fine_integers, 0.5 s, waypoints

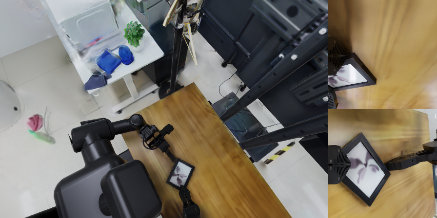R 209 -146 18, 15 71 -69, 98 -21 1, 0. L 247 11 0, 15 -71 -69, 14 -67 73, 0. Camera 178 8 1012, 17 29 -94, 87 -50 0
20940,-14570,1778,-19449,-15825,-8409,0,24717,1087,46,23189,2427,1010,0

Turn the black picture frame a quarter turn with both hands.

20983,-14591,1773,-19462,-15817,-8409,0,31147,-2769,163,23137,2409,1047,0
